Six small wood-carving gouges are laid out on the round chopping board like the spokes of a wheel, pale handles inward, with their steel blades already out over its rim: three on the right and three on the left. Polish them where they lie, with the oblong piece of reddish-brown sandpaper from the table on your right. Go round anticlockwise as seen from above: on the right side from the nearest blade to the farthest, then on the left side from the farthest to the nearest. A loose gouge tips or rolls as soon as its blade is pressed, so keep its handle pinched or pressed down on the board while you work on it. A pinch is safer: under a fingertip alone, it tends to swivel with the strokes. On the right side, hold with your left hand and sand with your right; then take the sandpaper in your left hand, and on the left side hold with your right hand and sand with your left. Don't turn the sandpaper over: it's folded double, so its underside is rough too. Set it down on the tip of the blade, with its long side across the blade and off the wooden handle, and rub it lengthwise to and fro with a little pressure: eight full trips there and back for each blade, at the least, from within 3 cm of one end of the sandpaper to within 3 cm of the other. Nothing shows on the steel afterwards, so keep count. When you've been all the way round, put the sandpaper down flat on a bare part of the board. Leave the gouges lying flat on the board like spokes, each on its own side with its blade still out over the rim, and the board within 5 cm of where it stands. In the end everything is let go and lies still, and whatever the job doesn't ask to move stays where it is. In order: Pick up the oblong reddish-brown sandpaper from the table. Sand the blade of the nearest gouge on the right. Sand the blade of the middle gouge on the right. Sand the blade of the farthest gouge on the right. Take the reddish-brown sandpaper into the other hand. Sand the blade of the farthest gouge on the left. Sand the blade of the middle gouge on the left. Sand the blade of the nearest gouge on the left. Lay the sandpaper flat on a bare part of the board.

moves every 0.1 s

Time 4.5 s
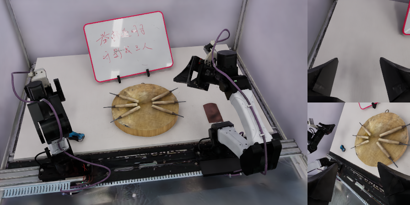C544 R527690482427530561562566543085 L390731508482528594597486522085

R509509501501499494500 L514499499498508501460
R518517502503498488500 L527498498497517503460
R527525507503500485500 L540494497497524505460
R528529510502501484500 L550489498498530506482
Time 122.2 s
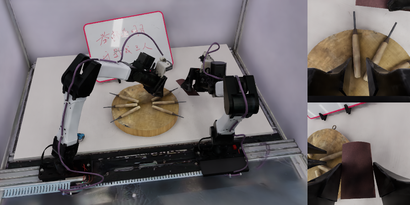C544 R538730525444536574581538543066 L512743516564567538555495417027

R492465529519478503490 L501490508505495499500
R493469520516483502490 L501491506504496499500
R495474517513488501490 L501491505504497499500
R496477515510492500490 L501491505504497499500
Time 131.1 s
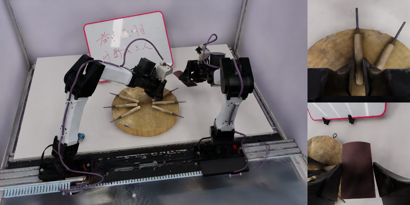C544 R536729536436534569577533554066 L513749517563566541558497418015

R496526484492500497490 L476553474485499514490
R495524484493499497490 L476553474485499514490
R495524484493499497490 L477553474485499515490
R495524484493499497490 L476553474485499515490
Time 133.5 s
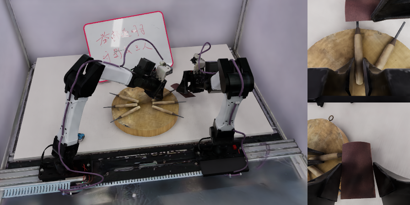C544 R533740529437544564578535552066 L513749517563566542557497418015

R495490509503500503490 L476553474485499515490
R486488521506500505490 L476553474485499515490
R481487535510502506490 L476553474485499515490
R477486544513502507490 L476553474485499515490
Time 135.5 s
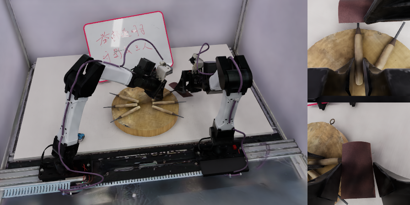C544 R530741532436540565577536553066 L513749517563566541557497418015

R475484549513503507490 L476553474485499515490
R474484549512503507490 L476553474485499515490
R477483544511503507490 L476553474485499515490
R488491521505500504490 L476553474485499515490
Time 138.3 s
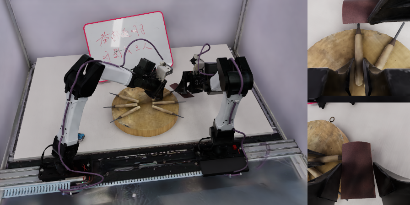C544 R532741528437542565577536552066 L513749517563566542557497418015

R498491506502500501490 L475553474485499515490
R486490525506500504490 L475553474485499515490
R481488539510501505490 L475553474485499515490
R477486546512502506490 L475553474485499515490
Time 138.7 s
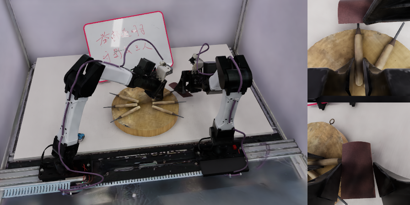C544 R530741532436540565577536553066 L513749517563565541557497418015

R475485548512503507490 L475553474485499515490
R474484549512503507490 L475553474485499515490
R477484544511502507490 L475553474485499516490
R488492521505500504490 L475553474485499516490
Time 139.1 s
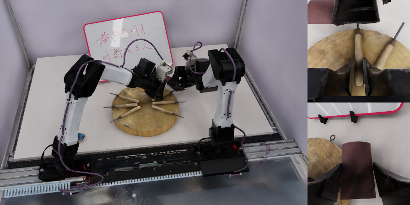C544 R522741543434533568575535556066 L513749517563565541557496418015

R501500498499498501490 L475553474485499516490
R512502480495498499490 L475553474485499516490
R518505467491497497490 L475553474485499516490
R521507458489497496490 L475553474485499516490
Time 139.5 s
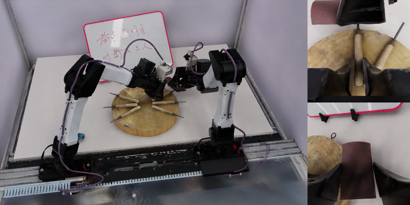C544 R525741539434535567575536555066 L513749517563565541557497418015

R525508456488497495490 L475553474485499516490
R527507456489498495490 L475553474485499515490
R526507461490498495490 L475553474484499515490
R512499483496499498490 L475553474484499515490
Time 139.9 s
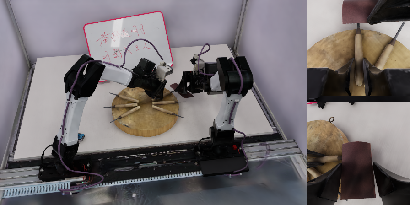C544 R533741529437542565577536552066 L513749517563565542557497418015

R498491505502500501490 L475553474484499515490
R485490525507500504490 L475553474484499515490
R480488538510502505490 L475553474484499516490
R477487546512502506490 L475553474484499515490
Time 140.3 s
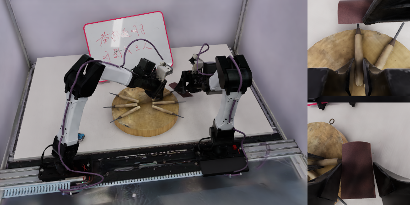C544 R530741532436540566577535554066 L513749517563565541557497418015

R475485548512503507490 L475553474485499516490
R474485549512503507490 L475553474485499516490
R477484543510502507490 L475553474485499516490
R488492520504500504490 L474553474485499516490
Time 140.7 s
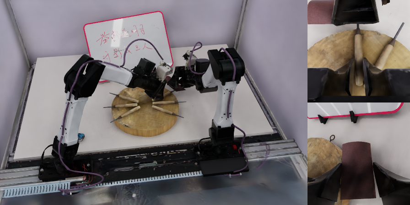C544 R522742543434532568575535556066 L513749517563565541557496418015

R501500497498498501490 L475553474485499516490
R512503480495498499490 L474553474485499516490
R518506467492497497490 L475553474484499516490
R521508458490496496490 L475553474485499516490
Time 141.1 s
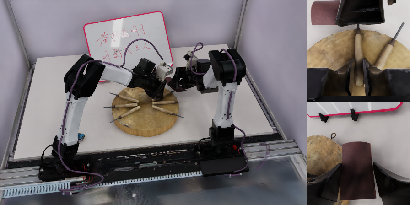C544 R525741539434534567575536556066 L513749517564565541557497418015

R525508455488497495490 L474553474484499516490
R527508456489498495490 L474553474484499516490
R525507460489499495490 L475553474484499516490
R517492474495500502490 L475553474484499516490
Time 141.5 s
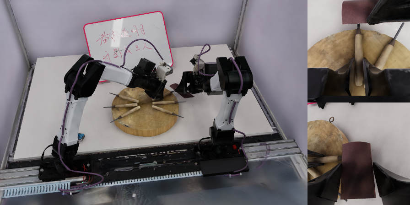C544 R533741529437542565577536552066 L513749517564565541557497418015

R509476488499500509490 L474553474484499516490
R503477500502500507490 L475553474484499516490
R499481508503499504490 L474553474484499516490
R496488511503499500490 L474553474484499516490
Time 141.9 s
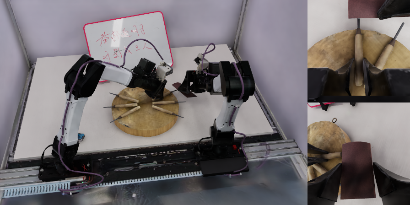C544 R535738527436540566577538551066 L513749517564565541557497418015

R496489514503499499490 L474553474484499516490
R498488514503499499490 L475553474484499516490
R498492513503499497490 L475553474484499516490
R498496511502500496490 L474553474484499516490
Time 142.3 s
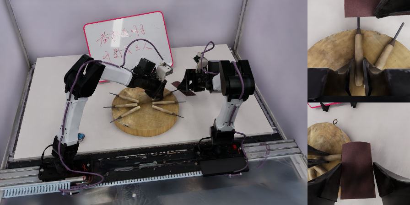C544 R534737528436540565576538552066 L513749517564565541557497418015

R498500510501500496490 L474553474484499516490
R499501509501500496490 L474553474484499516490
R501498510501500497490 L474553474484499516490
R501494510502500498490 L475553474484499516490
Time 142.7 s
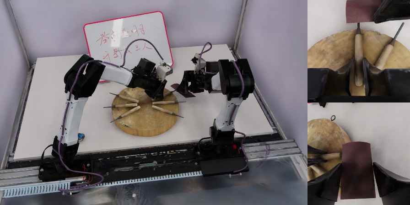C544 R533740528436543564577537552066 L513749517564565541557497418015

R501492511503500498490 L475553474484499516490
R501492511504500499490 L474553474484499516490
R501492510504500499490 L475553474484499516490
R501491510504500499490 L475553474484499516490
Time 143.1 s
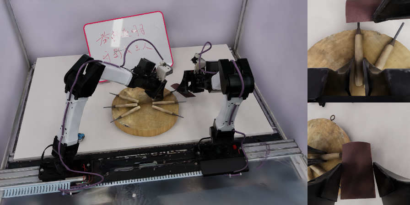C544 R533739528436544564577536552066 L513749517564565541557497418015

R501492509503500499490 L474553474484499516490
R501494507 L474553474484499516490
R501498503 L475553474484499516490
L475553474484499516490
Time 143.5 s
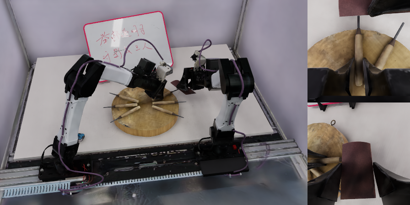C544 R533737530437542565577534553066 L513749517564565541557497418015

R500502499 L475553474484499516490
L475553474484499516490
L474553474484499516490
L474553474484499516490
L475553474484499516490
L475553474484499516490
R500504494499503501490 L474553474484499516490
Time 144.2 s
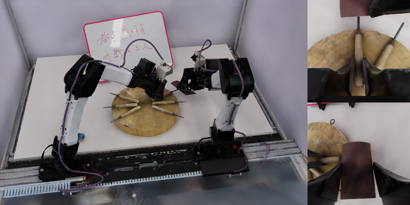C544 R533738530437543565578534553066 L513749517564565541557497418015

R500508488497506502490 L474553474484499516490
R501514484495504501490 L475553474484499516490
R503519481494502501490 L475553474484499516490
R500507494498502502490 L475553474484499516490
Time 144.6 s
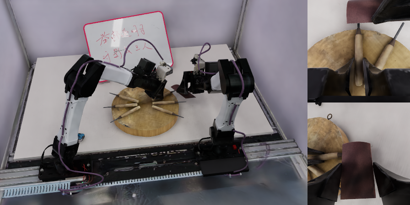C544 R533741528439546565579536550066 L513749517564565541557497418015

R495499503501502503490 L475553474484499516490
R488497516506502505490 L474553474484499516490
R483495529511503507490 L474553474484499516490
R481492537514503508490 L474553474484499516490
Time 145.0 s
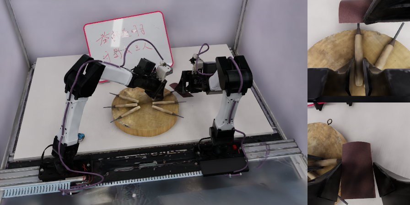C544 R531742532438541567579536550066 L513749517564565541557497418015

R477490540514503510490 L474553474484499516490
R474488540513502510490 L474553474484499516490
R479488530511501509490 L474553474484499516490
R490497506503499505490 L474553474485499516490
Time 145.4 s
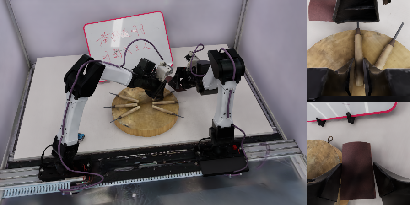C544 R524742543437530571577536553066 L513749517564565541557496418015

R503507483496497501490 L474553474484499516490
R506510477493497499490 L474553474484499516490
R511513463489496497490 L474553474484499516490
R515517452485495495490 L474553474484499516490
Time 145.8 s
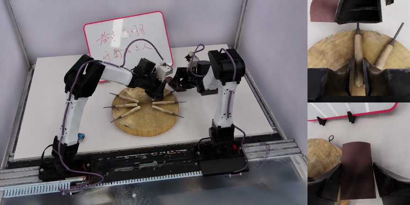C544 R525742540437532570577536553066 L513749517564565541557497418015

R518520445482495494490 L474553474484499516490
R522518442481496494490 L474553474484499516490
R525515442481497494490 L474553474484499516490
R521515449483498495490 L474553474484499516490
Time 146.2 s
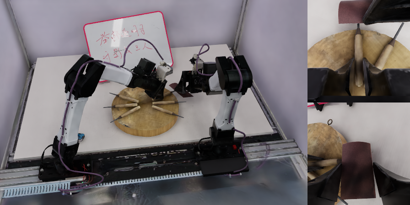C544 R532742530439543566579537549066 L513749517564565541557497418015

R507506475492499498490 L474553474484499516490
R492498501500499502490 L474553474484499516490
R484496520507500505490 L474553474484498516490
R480494533512501507490 L474553474484498516490
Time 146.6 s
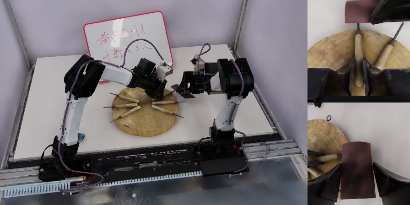C544 R532742530439544566579537549066 L513749517564565541557497418015

R479491538515502508490 L474553474484499516490
R477489539515502509490 L474553474484499516490
R473488540514502510490 L474553474484499516490
R478488531510501509490 L474553474484499516490
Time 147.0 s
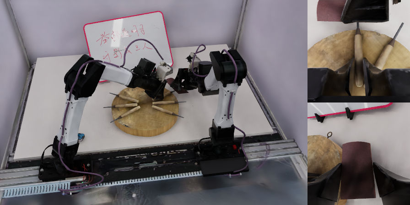C544 R526742541437532571577536552066 L513749517564565541557496418015

R490497507503499505490 L474553474485498516490
R503507483495498501490 L474553474484498516490
R507510476493497499490 L474553474484498516490
R511513462489496497490 L474553474484498516490
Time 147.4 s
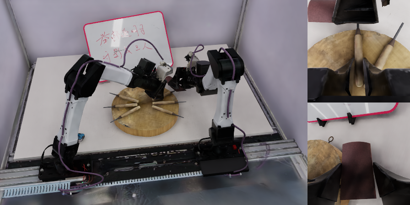C544 R524742542436531571577536553066 L513749517564565541557496418015

R515516452485495495490 L474553474484498516490
R518520445482495494490 L474553474484499516490
R522518443481496494490 L474553474484499516490
R525515443482497494490 L474553474484498516490
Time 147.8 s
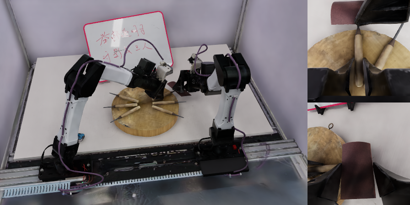C544 R530742532438540567578537550066 L513749517564565541557497418015

R521515450484498495490 L474553474484498516490
R507506475492499498490 L474553474484498516490
R492498501500499502490 L474553474484498516490
R484496520506500505490 L474553474484498516490
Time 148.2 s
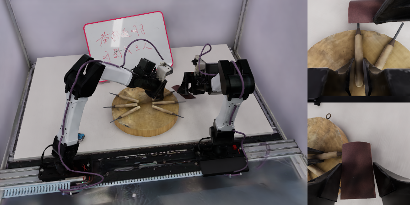C544 R534742528440545566580537548066 L513749517564565541557497418015

R480493533512501507490 L474553474484498516490
R480491537514503508490 L474553474484498516490
R477489539515502509490 L474553474484498516490
R474488540514502510490 L473553474484498516490
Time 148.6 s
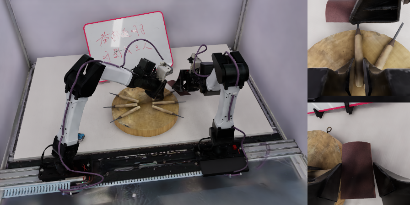C544 R528742538438535570578536551066 L514749517564565541557496418015

R478487532511501509490 L473553474484498516490
R490497507503499505490 L473553474485499516490
R503506483495497501490 L473553474485499516490
R506510476493497499490 L473553474484499516490
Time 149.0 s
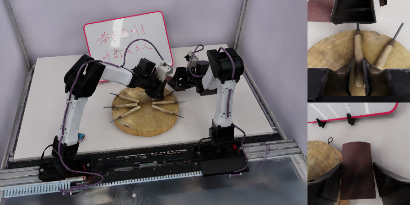C544 R524742543437530571577536553066 L514749517564565541557496418015

R510513463489496497490 L473553474484499516490
R515516452485496496490 L473553474484498516490
R518519445482495495490 L473553474485499516490
R522518443481496494490 L473553474484499516490
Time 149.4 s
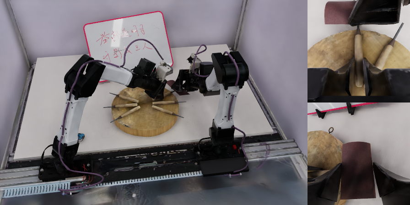C544 R528742535437537568578537551066 L514749517564565541557496418015

R525515443482497493490 L473553474484498516490
R521514450484497495490 L474553474484498516490
R507506475492498498490 L473553474484498516490
R493498501500499502490 L473553474484498516490
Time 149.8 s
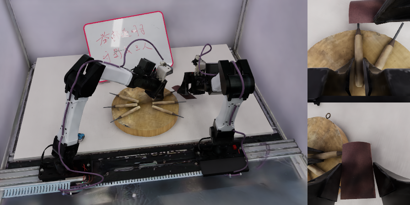C544 R534742527440546566580537548066 L514749517564565541557497418015

R483496520507500505490 L473553474484498516490
R480493533512502507490 L473553474484498516490
R479491538514503508490 L473553474484498516490
R477489540514502509490 L473553474484498516490
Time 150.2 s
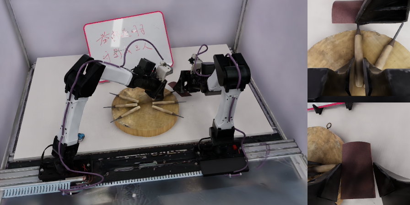C544 R529743535438538569579536550066 L514749517564565541557496418015

R474488540513501510490 L473553474484498516490
R479488531511501509490 L473553474484498516490
R490497506503499505490 L473553474484499516490
R503506482496498501490 L473553474484499516490
